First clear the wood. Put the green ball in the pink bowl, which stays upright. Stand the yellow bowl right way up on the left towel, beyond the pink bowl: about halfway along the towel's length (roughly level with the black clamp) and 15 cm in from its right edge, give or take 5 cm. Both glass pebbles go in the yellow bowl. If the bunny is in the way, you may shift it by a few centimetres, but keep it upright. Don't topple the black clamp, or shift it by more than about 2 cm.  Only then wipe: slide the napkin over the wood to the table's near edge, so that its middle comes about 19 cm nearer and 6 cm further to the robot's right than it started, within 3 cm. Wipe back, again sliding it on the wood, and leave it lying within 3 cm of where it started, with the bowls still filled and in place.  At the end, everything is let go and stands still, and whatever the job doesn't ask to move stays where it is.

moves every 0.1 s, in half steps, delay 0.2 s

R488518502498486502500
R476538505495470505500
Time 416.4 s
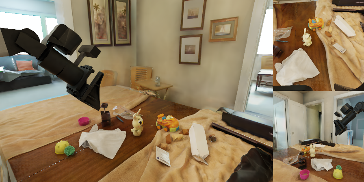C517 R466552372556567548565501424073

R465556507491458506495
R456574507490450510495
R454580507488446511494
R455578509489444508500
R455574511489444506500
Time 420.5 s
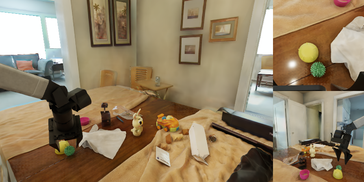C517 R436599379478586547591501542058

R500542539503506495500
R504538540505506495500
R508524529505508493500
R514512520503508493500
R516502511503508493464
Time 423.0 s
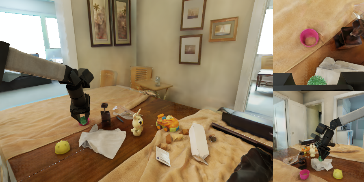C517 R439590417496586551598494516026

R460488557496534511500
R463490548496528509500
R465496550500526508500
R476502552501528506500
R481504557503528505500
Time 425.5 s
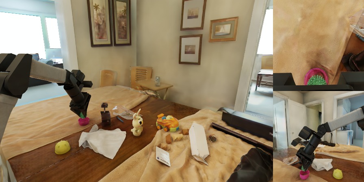C517 R429597443513583554598498480026

R496494499
R495498495
R495502493
R496502493
R496502493
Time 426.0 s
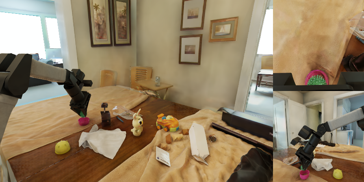C517 R429596444513583555598498480026

R499502494
hold
hold
hold
hold
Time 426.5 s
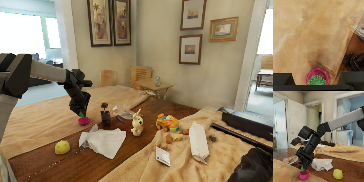C517 R429596443512584554598499481026

R502508502
R505516503
R505526505
R507534505
R507532505500502500518
R507528507500502500518
R505522507502500500512
R506518509
R506514509
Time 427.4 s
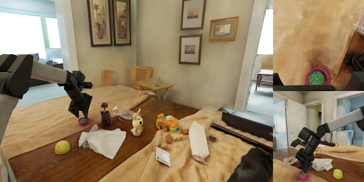C517 R428598442511584552598499481046

R508514509
R505516507
R502486502
R502452500
R504438477492500500500
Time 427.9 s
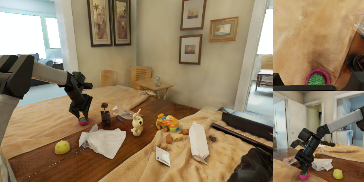C517 R429600443511584553598499481045

R505432454484502501500
R503454422472502504506
R501474392465504507506
R504476387465504507505
R501474384467504507505
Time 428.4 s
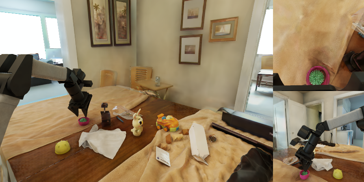C517 R428596440510587548598499481049

R495472381467504507500
R489474382467502507500
R485478383465502507500
R484480381465502507500
R488480390467502507500
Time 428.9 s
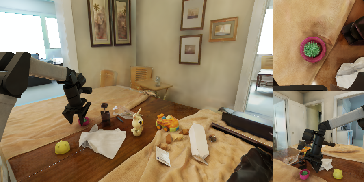C517 R427599423507596528598500479056

R489476396469504506509
R493474412471504506509
R492472420475504505506
R495470432478502504500
R495472436478504504500
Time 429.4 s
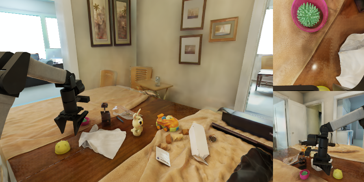C517 R424602407502600508598500478066

R499472443478504504500
R500472449478504504500
R501476453478504504500
R502478459478504504500
R502480469482504504500
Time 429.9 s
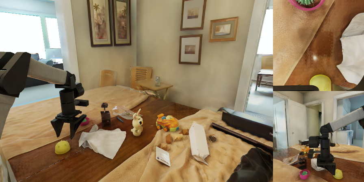C517 R423601400499600496598500478066

R509482476475504505508
R514482479465506507508
R515482481469504506506
R509480474476504505500
R504472467484502503500
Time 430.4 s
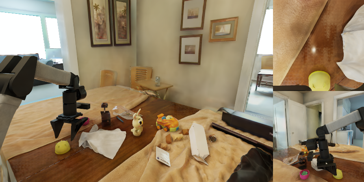C517 R423602399496599484597500477075

R503468475490502502500
R505472483494502501500
R505472487
R506476491
R505482493
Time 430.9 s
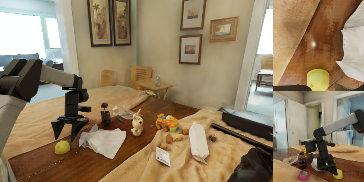C517 R423602396494597477597500476075

R501488496
R500492500
R500494502
R501494504
R501494504
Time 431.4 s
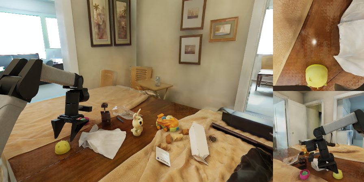C517 R424600394493596475597500475075

R501496504
R501496504
R501496504
R501496504
R501496504
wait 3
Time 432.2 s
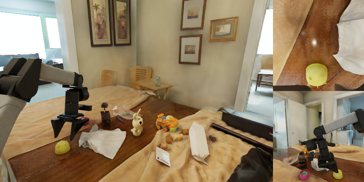C517 R424599395494597475597500475075

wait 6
R499516496494500501500
R496530493488500502500
R496544489486500503500
R495558485484500503500
R494570481484500503500
R491582475484500503500
R492570479486500503500
R495556485488500502500
R498544492492500502460
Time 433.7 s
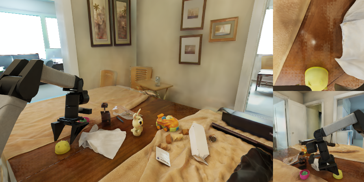C517 R423603393493596473597500475075

R498540488490500502460
R495538487488500502460
R495538485488500502460
R495536485488500502460
R496534482488500502460
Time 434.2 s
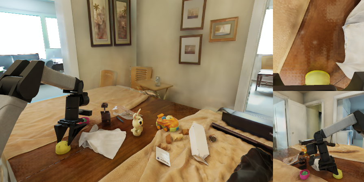C517 R424605394493596474597500475045

R496510482496500501490
R496488482505500497490
R495476483519500494490
R495466485529500492490
R500456498542502487490
R505450515554502485490
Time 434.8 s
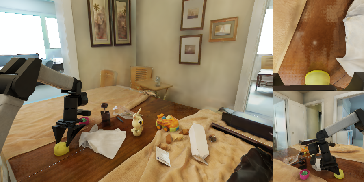C517 R423605391494597477597500475045

R507454523560502484490
R507462525560500484490
R507472525558500484490
R507476525558500484490
R507478527560500484490
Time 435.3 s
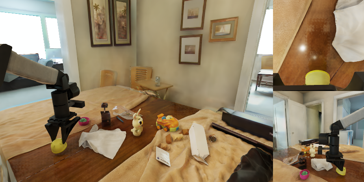C517 R422599388500600501597500475045

R506480529560500484490
R506480531562500484490
R509480533562500484490
R509480533562502484490
R509476533562500484490
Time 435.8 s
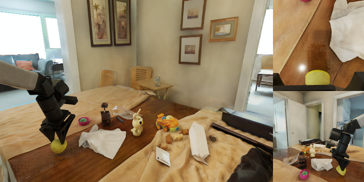C517 R422599387509594534597500475045

R509474533562500484490
R509472533562502484490
R509472533564500483490
R508470531564500483490
R508470529562502484490
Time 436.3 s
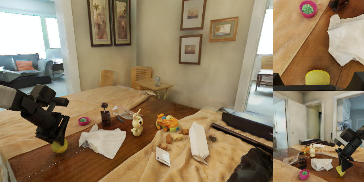C517 R422600387517577561597499475045

R508470529560500484490
R507484527548500486490
R507498525539502490490
R504516520525500493490
R505534513516502497490
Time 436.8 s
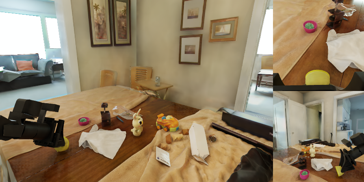C517 R422601390522553582597499474045

R503532504506502499529
R498532492498502500529
R496532482490502502528
R498518488494500501509
R499506496
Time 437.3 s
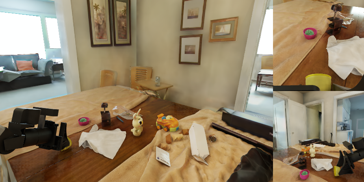C517 R424603393524543587597499474065

R499506496
R499506496
R499506496
R499504496
hold
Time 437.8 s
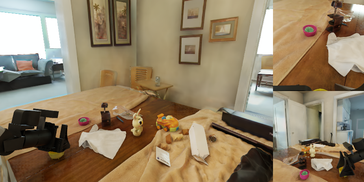C517 R423605392524545586597499474075

hold
R496482489
R494466479
R491464463496500501500
R487478456493500504500
R487502454485500505500
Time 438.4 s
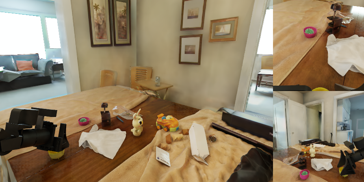C517 R423601391524542587597499474075

R487516454483500505500
R487518458483500505500
R489516464485500505500
R489516465487500505500
R491516467489500504500
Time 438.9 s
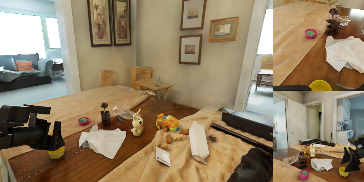C517 R421597385524543587597499474075

R492512469491500504500
R492514471491500504500
R491518475489500504500
R492520479489500504500
R493518483491500504500
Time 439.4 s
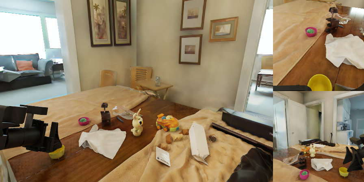C517 R421597382524544587597499474075

R495514487493500504500
R496510489494500501500
R496510489494500501500
R496508491
R499506494
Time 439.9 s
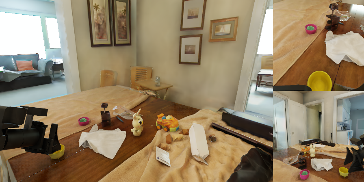C517 R420598380523547585597499474075

R499504496
hold
hold
hold
hold
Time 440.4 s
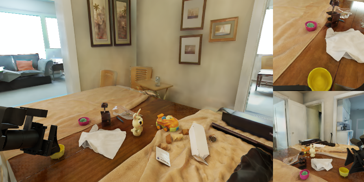C517 R420599379523549584597499474075

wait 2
R509498513502504500500
R517498525502506502500
R521508533502506502500
R520510539506504501500
R521504545514504497500
R522504547520504496500
R518496539520504496500
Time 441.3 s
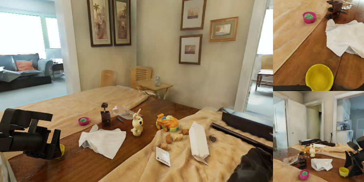C517 R420606380523556580596499473075

R516484531520504496500
R516468529520502496460
R515474522516502497460
R511482516510502498460
R509484515510502498460
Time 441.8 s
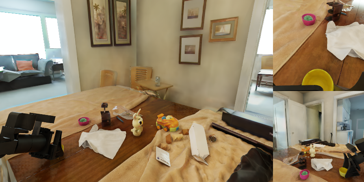C517 R421608384524552582596499473058

R507486513508502498460
R506488509506500499460
R505466513
R502442520
R500418551498498500490
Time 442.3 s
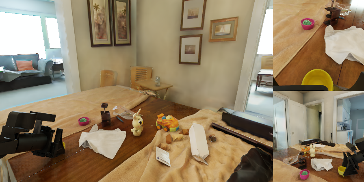C517 R423606385525549583596499471055

R501406577
R496432582490496502490
R492466573484496503490
R492488561480496504490
R493498536482498504490
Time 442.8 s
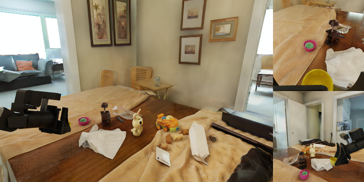C517 R425589400525544587596500473055

R494490544486498503490
R494486554488498502490
R494484573488496502490
R492488553490496502490
R490492553490496502490
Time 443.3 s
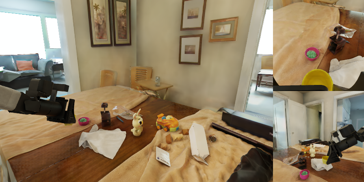C517 R426586413523548585597500474055

R491496557488496502490
R491498575488496502490
R489498555490496502490
R488502553490496502490
R489506559490496502490
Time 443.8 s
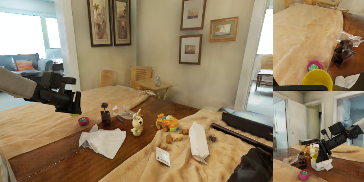C517 R427583427521548585597500476055

R491508577490496500490
R487508556490496500490
R486510554490496500490
R489514559490496500490
R493518577490494500490
